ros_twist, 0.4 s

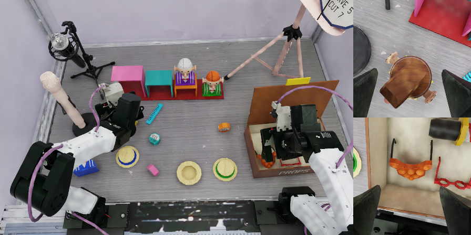R 170 -277 100, 42 18 -89, 20 -97 -10, 79. L 345 241 95, 80 33 -50, 38 -92 1, 85. Camera -167 13 957, 49 3 -87, -2 -100 -4

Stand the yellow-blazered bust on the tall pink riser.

right_twist: {linear: {x: 0.000, y: 0.000, z: 0.000}, angular: {x: 0.00, y: 0.00, z: 0.00}}
right_gripper: {position: 0.079}
left_twist: {linear: {x: 0.000, y: 0.001, z: -0.009}, angular: {x: 0.00, y: 0.01, z: 0.00}}
left_gripper: {position: 0.086}
